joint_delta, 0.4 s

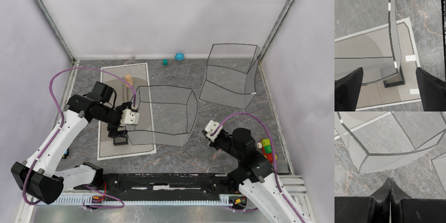R joints 32 22 27 -25 -16 -25, 177 -156 186, 63 71 -32, 78 -54 32, 0. L joints -22 66 68 -71 35 70, 187 153 203, 4 -65 -76, -99 10 -13, 78. Camera -167 -24 966, 49 2 -87, 3 -100 -1

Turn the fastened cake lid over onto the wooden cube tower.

R351597483590300302500 L695498508429621797501
